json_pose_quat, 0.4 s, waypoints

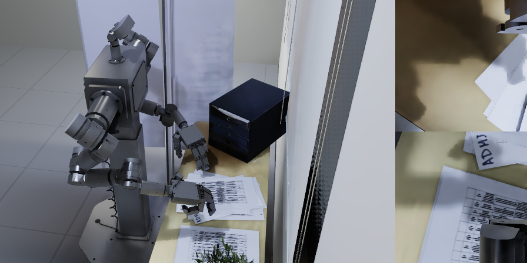R 325 -307 145, -16 25 -95, -93 28 23, 121, tips -60 -30 151, -101 -167 147, -76 -187 143, -6 -90 63. L 292 93 70, -16 3 -99, 87 -47 -15, 113, tips -61 53 145, -86 178 130, -66 207 125, -11 105 32. Camera 491 -1561 1374, -8 82 -56, 99 10 0
{"right": {"position": [0.325, -0.307, 0.145], "rotation": [0.009, -0.580, 0.800, 0.152], "gripper": 0.121, "thumb": [-0.060, -0.030, 0.151], "index": [-0.101, -0.167, 0.147], "middle": [-0.076, -0.187, 0.143], "ring": [-0.006, -0.090, 0.063]}, "left": {"position": [0.292, 0.093, 0.070], "rotation": [0.053, -0.854, -0.514, 0.062], "gripper": 0.113, "thumb": [-0.061, 0.053, 0.145], "index": [-0.086, 0.178, 0.130], "middle": [-0.066, 0.207, 0.125], "ring": [-0.011, 0.105, 0.032]}}

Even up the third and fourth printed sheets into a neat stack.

{"right": {"rotation": [0.009, -0.581, 0.800, 0.152], "gripper": 0.123, "middle": [-0.076, -0.186, 0.143], "ring": [-0.006, -0.090, 0.064]}, "left": {"position": [0.280, 0.099, 0.078], "gripper": 0.121, "thumb": [-0.061, 0.052, 0.145], "index": [-0.087, 0.180, 0.129], "middle": [-0.068, 0.210, 0.124]}}
